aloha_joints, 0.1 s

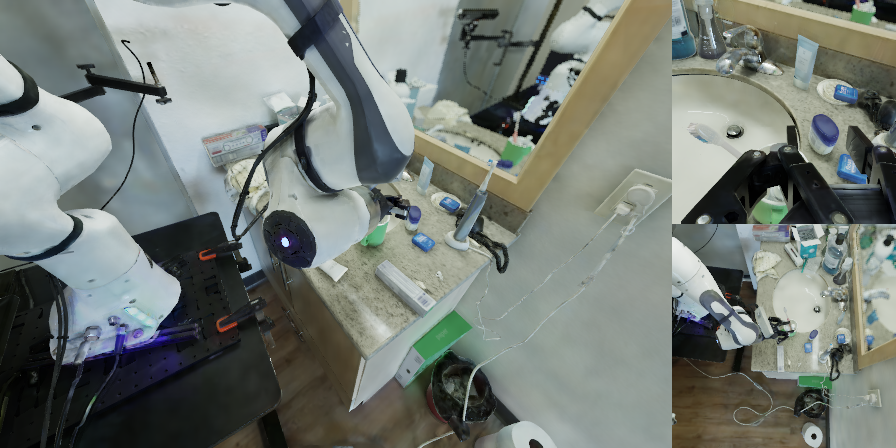R joints -35 5 7 -145 108 129 24, 537 -117 169, 81 41 -42, 49 -87 8, 47. Camera 209 -441 518, 37 61 -70, 86 -50 1
[-0.615, 0.082, 0.127, -2.538, 1.888, 2.254, 0.422, 0.53]

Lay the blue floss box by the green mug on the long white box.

[-0.602, 0.178, 0.123, -2.329, 1.424, 2.333, 0.551, 0.60]
